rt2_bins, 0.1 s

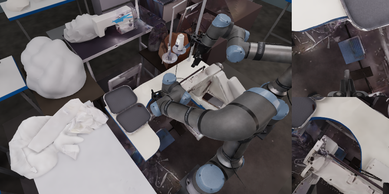R 520 -111 448, 21 15 -97, 57 -82 -1, 87. L 481 144 196, 1 0 -100, 93 -38 1, 7. Camera 66 626 1201, 46 -35 -81, -62 -79 -1

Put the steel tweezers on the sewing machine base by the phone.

0 128 128 128 128 128 128 1 108 125 129 128 128 132 255
